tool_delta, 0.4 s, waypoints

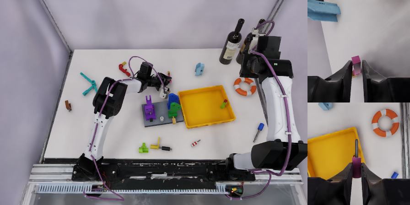R 349 671 517, 7 71 70, 99 0 -10, 13. L 66 940 672, 90 41 17, -30 85 -44, 12. Camera 970, -2 87 49, 100 3 0

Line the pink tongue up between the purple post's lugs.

R500499500500500500487 L517461480500500500488
